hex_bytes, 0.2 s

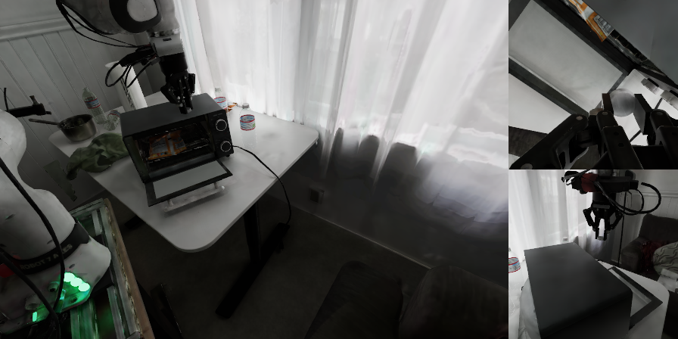R -237 299 700, 1 100 1, 40 -1 92, 27. Camera 565, -4 63 78, 100 7 0

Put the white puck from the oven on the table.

6E681B8007F67FA8C4FFF
